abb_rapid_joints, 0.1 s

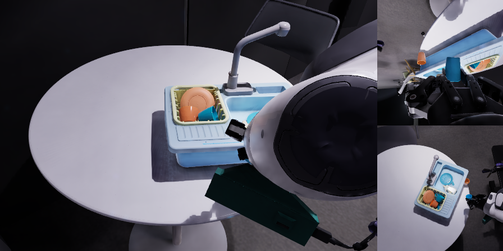R joints 31 7 0 -135 -63 129 145, 508 141 165, 44 -55 -71, 87 46 18, 40. Camera 328 465 502, 59 -48 -65, -61 -79 3
MoveAbsJ [30.8,7.2,0.0,-135.2,-62.9,128.6,144.6], vmax, fine, tool0;
g_MoveTo 39.6;

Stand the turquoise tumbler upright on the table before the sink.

MoveAbsJ [35.1,18.8,0.5,-129.7,-71.3,115.5,152.9], vmax, fine, tool0;
g_MoveTo 0.5;
